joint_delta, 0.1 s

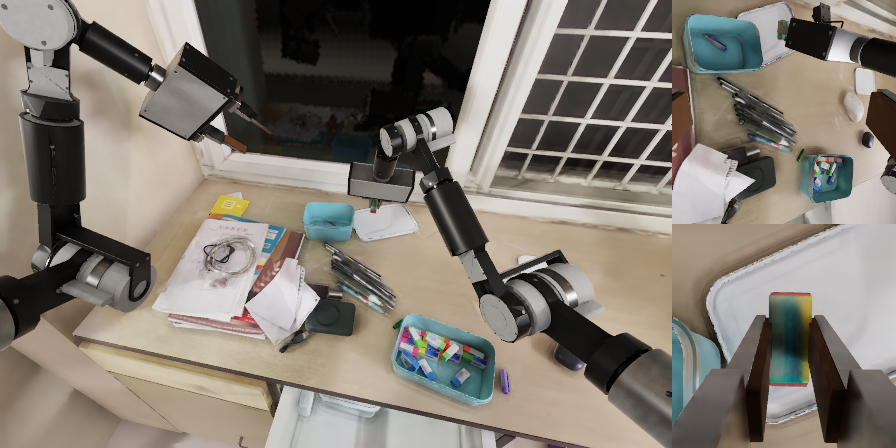R joints 162 -110 -100 -45 -8 93 30, 779 -103 87, 46 -2 -89, -15 -99 -6, 14. L joints -150 -99 109 -99 -48 112 -52, 667 151 340, 26 -66 -70, -22 -75 63, 74. Torso joints 474. Base. Camera 134 2 629, 72 0 -69, 0 -100 0

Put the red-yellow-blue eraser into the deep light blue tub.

R509482444514568436412486 B500500500
